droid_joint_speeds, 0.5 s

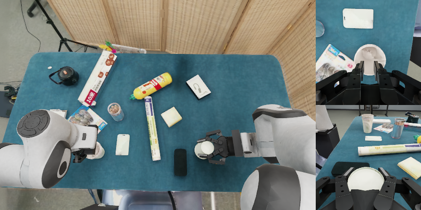R joints 14 22 -36 -142 65 96 147, 362 -203 97, -7 90 -43, 100 8 1, 46. L joints 1 -24 -2 -168 -2 145 41, 325 246 146, 0 -1 -100, -100 -8 0, 20. Camera 232 -36 865, 37 3 -93, 8 -100 0

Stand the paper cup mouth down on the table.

[-0.05, 0.11, 0.06, 0.03, 0.05, 0.01, -0.07, 0.46, 0.00, 0.14, -0.01, -0.04, 0.00, 0.18, -0.01, 0.77]
